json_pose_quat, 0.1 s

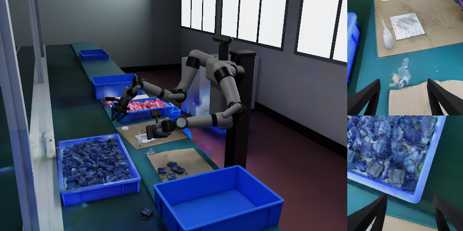R 621 -85 142, 54 33 -78, 32 -93 -18, 57. L 465 182 136, -4 -84 -54, -100 5 0, 57. Camera 898 1707 817, -31 -89 -34, -94 33 0
{"right": {"position": [0.621, -0.085, 0.142], "rotation": [0.137, -0.934, -0.124, -0.305], "gripper": 0.057}, "left": {"position": [0.465, 0.182, 0.136], "rotation": [0.346, 0.605, -0.636, 0.332], "gripper": 0.057}}

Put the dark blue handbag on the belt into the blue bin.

{"right": {"position": [0.615, -0.102, 0.154], "rotation": [0.135, -0.936, -0.124, -0.302], "gripper": 0.058}, "left": {"position": [0.463, 0.181, 0.135], "rotation": [0.345, 0.605, -0.636, 0.332], "gripper": 0.058}}
